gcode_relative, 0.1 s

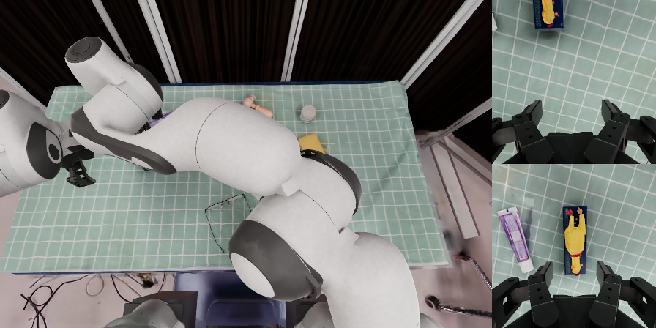R 520 279 186, 0 -1 -100, -95 -30 0, 54. L 421 441 160, 0 0 -100, -95 -31 0, 71. Camera 158 -14 880, 37 0 -93, 1 -100 0

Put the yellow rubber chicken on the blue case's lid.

M2
